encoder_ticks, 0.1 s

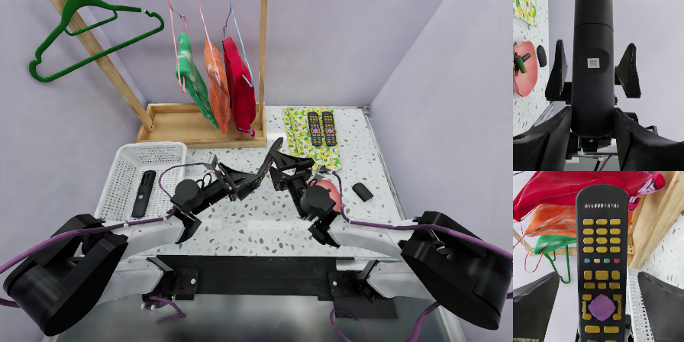R joints 45 92 28 63 27 91, 336 -28 198, 95 31 -2, -2 1 -100, 83. L joints -29 86 19 67 25 -93, 271 34 195, 59 -81 0, 5 4 100, 47. Camera 29 26 703, 47 0 -88, 1 -100 0
2565,3093,2370,2766,2359,3078,83,1715,3023,2268,2805,2327,987,47

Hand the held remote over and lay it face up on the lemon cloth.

2562,3094,2369,2759,2353,3077,84,1715,3023,2268,2805,2327,987,0
